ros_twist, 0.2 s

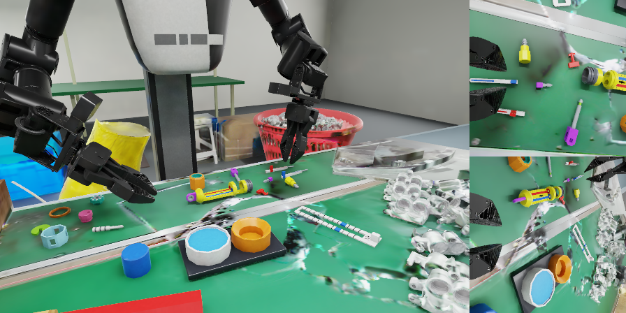R 248 -155 73, 25 76 -60, 93 -35 -6, 25. L 174 263 59, 5 -29 -96, -99 -14 -1, 21. Camera 835 -222 366, -85 39 -34, 42 91 -2

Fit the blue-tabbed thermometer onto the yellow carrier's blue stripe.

right_twist: {linear: {x: -0.023, y: 0.039, z: -0.012}, angular: {x: 0.04, y: -0.05, z: 0.16}}
right_gripper: {position: 0.024}
left_twist: {linear: {x: -0.010, y: -0.020, z: -0.009}, angular: {x: 0.03, y: 0.03, z: -0.06}}
left_gripper: {position: 0.021}
